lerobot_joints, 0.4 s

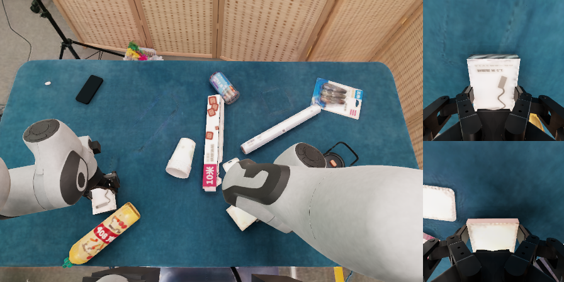R joints 31 4 -9 -164 47 156 -18, 274 -123 28, -19 23 -95, -77 -64 0, 74. L joints 27 3 -12 -164 0 155 -49, 290 320 33, -20 -6 -98, 30 -95 0, 59. Camera 154 -5 853, 37 1 -93, 5 -100 1
{"right_j1.pos": 31.3, "right_j2.pos": 4.3, "right_j3.pos": -8.7, "right_j4.pos": -164.2, "right_j5.pos": 47.3, "right_j6.pos": 156.0, "right_j7.pos": -17.9, "right_grip.pos": 88, "left_j1.pos": 26.8, "left_j2.pos": 3.0, "left_j3.pos": -12.3, "left_j4.pos": -164.1, "left_j5.pos": 0.2, "left_j6.pos": 155.0, "left_j7.pos": -48.7, "left_grip.pos": 69}

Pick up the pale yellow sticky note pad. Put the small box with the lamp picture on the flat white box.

{"right_j1.pos": 29.3, "right_j2.pos": -12.9, "right_j3.pos": -8.4, "right_j4.pos": -166.3, "right_j5.pos": 27.7, "right_j6.pos": 145.7, "right_j7.pos": 6.6, "right_grip.pos": 41, "left_j1.pos": 29.7, "left_j2.pos": -1.3, "left_j3.pos": -9.2, "left_j4.pos": -156.9, "left_j5.pos": 1.2, "left_j6.pos": 143.8, "left_j7.pos": -43.0, "left_grip.pos": 22}
